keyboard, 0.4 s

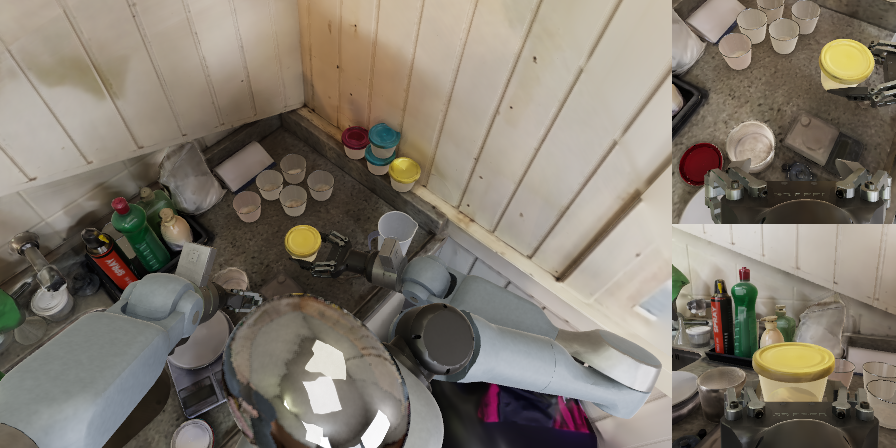R -82 865 510, -90 21 38, 39 -1 92, 67. L -193 815 377, 14 87 48, 96 0 -27, 93. Camera 1200, 0 83 55, 100 0 0

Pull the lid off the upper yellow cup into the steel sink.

R> a25 f10 s30 q6 x41 L> d25 f1 w21 x1
